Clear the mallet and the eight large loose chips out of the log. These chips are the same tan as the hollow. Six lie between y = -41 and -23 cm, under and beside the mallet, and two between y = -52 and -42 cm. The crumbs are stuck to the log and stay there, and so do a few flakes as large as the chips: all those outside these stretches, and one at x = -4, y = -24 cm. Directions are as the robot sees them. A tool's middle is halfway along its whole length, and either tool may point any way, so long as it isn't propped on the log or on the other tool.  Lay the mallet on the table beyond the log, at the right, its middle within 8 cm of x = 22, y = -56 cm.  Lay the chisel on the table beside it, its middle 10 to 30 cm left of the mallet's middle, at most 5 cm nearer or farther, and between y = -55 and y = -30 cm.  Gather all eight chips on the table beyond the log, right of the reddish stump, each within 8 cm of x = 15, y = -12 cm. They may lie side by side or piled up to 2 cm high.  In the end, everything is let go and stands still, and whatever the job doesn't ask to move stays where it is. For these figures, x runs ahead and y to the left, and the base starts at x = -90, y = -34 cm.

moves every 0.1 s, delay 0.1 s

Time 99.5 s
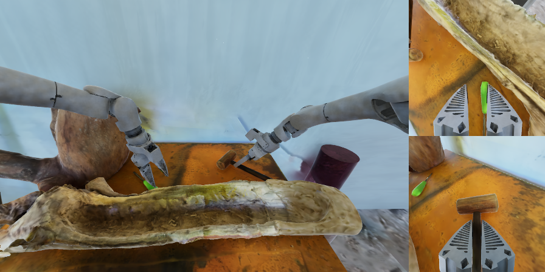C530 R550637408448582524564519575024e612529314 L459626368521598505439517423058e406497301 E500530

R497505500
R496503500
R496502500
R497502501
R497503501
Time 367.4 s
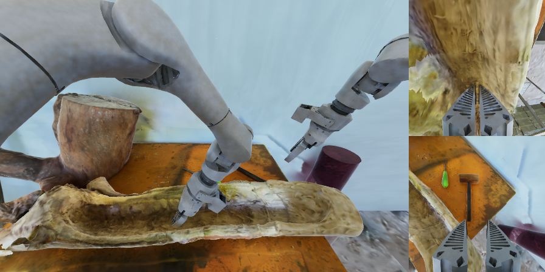C530 R596598378483594530566488574060e635505277 L479640329452588496492490401008e489495312 E500530

L502502500500500499509
L502502499
L502502500
L502502500
L502502500
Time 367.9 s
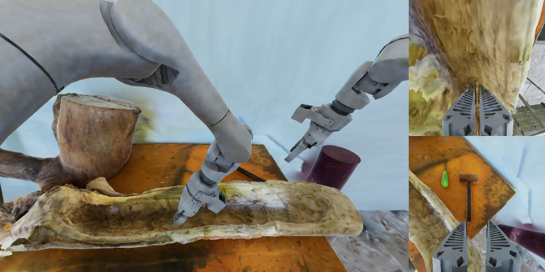C530 R596598378483594530566488574060e635505277 L479640329452588496492491401008e488494312 E500530

L502502500
L502502500
L502502500
L502502500
L502502499
L502502499
L502502500
L503502500
L503502499
L502502499
L502502500
L503502500
L503501500
L503500499
L503499499
L502498500
L502496500
L502494500499500500495
L502494500500501500495
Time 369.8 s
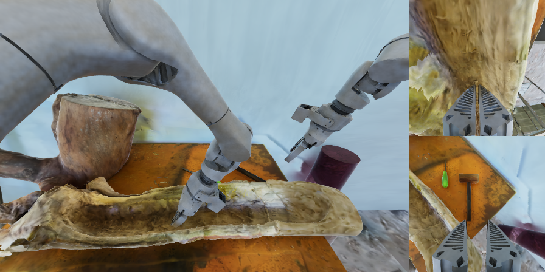C530 R596598378483594530566488574060e635505277 L479639329452588495492490401004e488494312 E500530

L502495502
L500496500
L499498499
hold
hold
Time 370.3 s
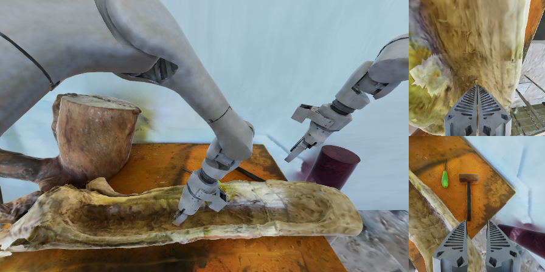C530 R596598378483594530566488574060e635505277 L479637329452588496491491401000e488492311 E500530

hold
L501500500499505500510
L503500500499511500510
L504502500500509499509
L502503500500504500500
L502503501
L502503501
